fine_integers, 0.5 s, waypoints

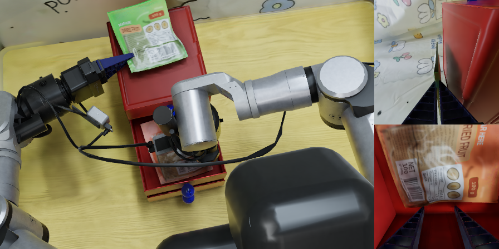R 309 8 94, 0 -5 -100, 100 2 0, 55. L 489 138 250, 26 -97 -4, 2 5 -100, 7. Camera 48 109 1266, 26 -6 -96, -21 -98 0
30917,790,9413,21705,22180,-612,5506,48935,13775,25038,-2413,21202,-20204,658

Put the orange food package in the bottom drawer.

30945,2830,9413,22233,22716,586,5628,48562,14048,23620,-2567,21616,-19908,0
